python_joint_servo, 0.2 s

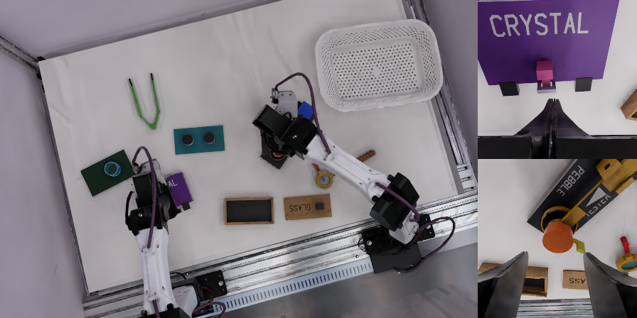R joints 38 119 104 -65 6 48, 326 -39 101, 21 1 -98, -18 -98 -5, 53. L joints -1 82 55 -51 0 -6, 245 297 79, 21 -4 -98, 9 -99 6, 0. Camera 219 108 1322, 8 -2 -100, -26 -97 0
right.servo_j([0.669, 2.074, 1.809, -1.126, 0.113, 0.846])
right.gripper.move(0.053)
left.servo_j([-0.016, 1.430, 0.961, -0.891, 0.007, -0.109])
left.gripper.move(0.000)

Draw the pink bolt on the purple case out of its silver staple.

right.gripper.move(0.054)
left.servo_j([-0.011, 1.426, 0.963, -0.872, -0.036, -0.104])
